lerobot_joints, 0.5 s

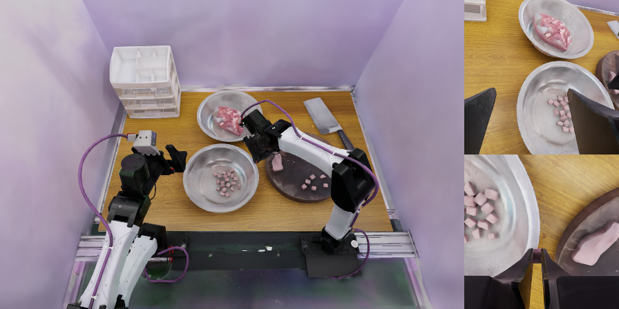R joints 41 103 82 -46 4 10, 300 -51 114, 33 21 -92, 50 -87 -2, 9. L joints -11 30 36 -19 4 -17, 251 236 247, 94 -25 -25, -17 -94 30, 86. Camera -169 45 965, 50 -1 -87, -1 -100 0
{"right_j1.pos": 40.5, "right_j2.pos": 102.7, "right_j3.pos": 82.0, "right_j4.pos": -46.2, "right_j5.pos": 3.8, "right_j6.pos": 9.9, "right_grip.pos": 11, "left_j1.pos": -11.0, "left_j2.pos": 30.2, "left_j3.pos": 35.8, "left_j4.pos": -19.4, "left_j5.pos": 4.1, "left_j6.pos": -17.1, "left_grip.pos": 100}

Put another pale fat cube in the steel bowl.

{"right_j1.pos": 53.5, "right_j2.pos": 104.3, "right_j3.pos": 83.5, "right_j4.pos": -44.9, "right_j5.pos": 10.9, "right_j6.pos": 21.5, "right_grip.pos": 0, "left_j1.pos": -11.0, "left_j2.pos": 30.2, "left_j3.pos": 35.8, "left_j4.pos": -19.4, "left_j5.pos": 4.1, "left_j6.pos": -17.1, "left_grip.pos": 100}
